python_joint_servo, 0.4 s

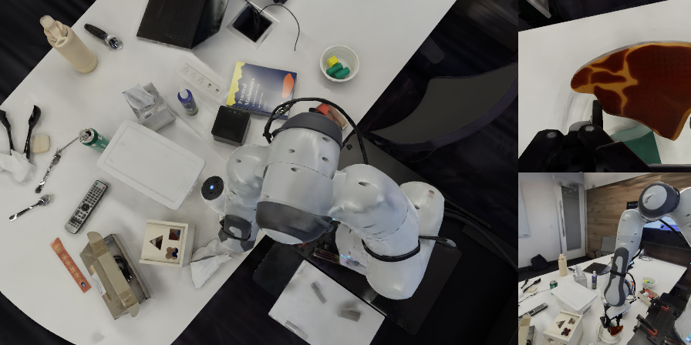R joints 12 40 8 -141 3 164 32, 327 153 56, -30 2 -95, 28 96 -7, 64. Camera 258 185 1269, 10 -16 -98, -81 -58 1
arm.servo_j([0.204, 0.702, 0.136, -2.452, 0.044, 2.862, 0.564])
arm.gripper.move(0.064)

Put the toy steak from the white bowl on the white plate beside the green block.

arm.servo_j([0.207, 0.786, 0.130, -2.404, 0.043, 2.898, 0.562])
arm.gripper.move(0.045)
